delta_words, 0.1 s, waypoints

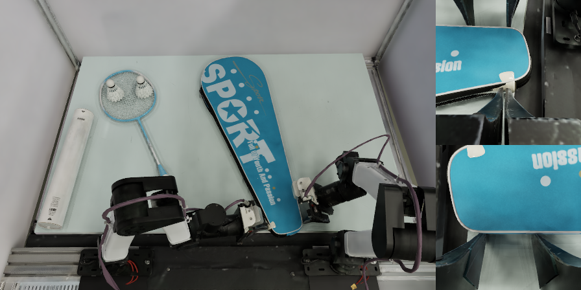R 223 929 324, -73 68 -8, -11 0 99, 56. L 110 922 279, 96 23 16, 17 -1 -99, 0. Camera 947, -2 86 51, 100 2 0

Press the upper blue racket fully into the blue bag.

R left 26 down 3 near 14 tipnear 1 ccw 1 tipleft 9 open 1 L right 20 up 22 away 10 tipaway 2 ccw 1 tipright 4
